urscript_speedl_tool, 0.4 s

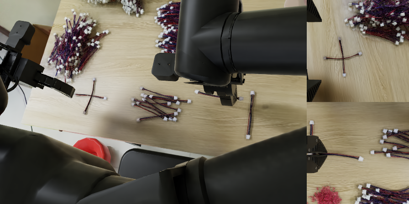R -70 687 239, -1 100 0, 21 0 98, 3. L -532 636 299, 0 100 0, 93 0 -37, 108. Camera 742, -35 88 32, 93 37 0

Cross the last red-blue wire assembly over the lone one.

speedl(in_tool([-0.152, -0.048, 0.042, 0.00, -0.01, -0.17]), a=5) # right
rq_move(255) # right
speedl(in_tool([-0.001, 0.000, 0.000, 0.00, 0.00, 0.00]), a=5) # left
rq_move(0) # left
